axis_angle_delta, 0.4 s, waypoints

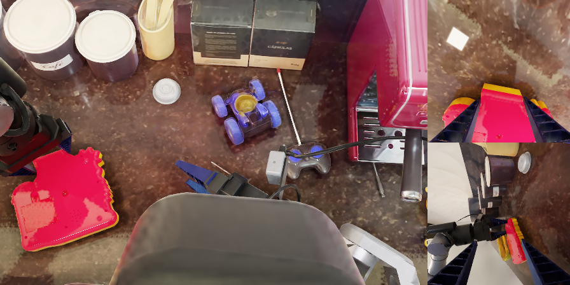R 297 47 127, 56 80 -23, -13 -19 -97, 72. L 331 305 37, 6 -8 -99, 61 -79 10, 68. Camera 61 -13 931, 34 2 -94, 7 -100 0

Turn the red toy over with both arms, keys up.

right position: 0.0 0.0 0.0; gripper: 7.2
left position: 1.2 -2.2 1.0; rotation: -0.14 -0.06 -0.99 25.8; gripper: 2.7
